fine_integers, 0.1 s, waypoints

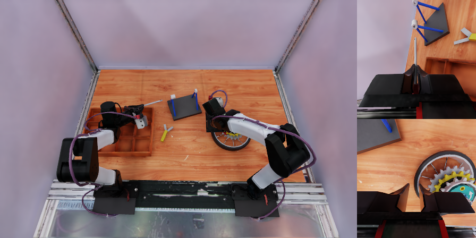R 294 -137 55, 52 4 -85, 8 -100 0, 29. L 365 210 131, 63 -74 -23, -53 -19 -83, 8. Camera -181 8 936, 51 3 -86, 2 -100 -2
29376,-13663,5460,-30028,-1159,-8538,2929,36523,21035,13115,-14133,19320,-18787,780

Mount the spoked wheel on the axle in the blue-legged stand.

29647,-14149,5065,-29999,-1118,-8922,3052,36793,20972,13167,-13257,19709,-19013,0
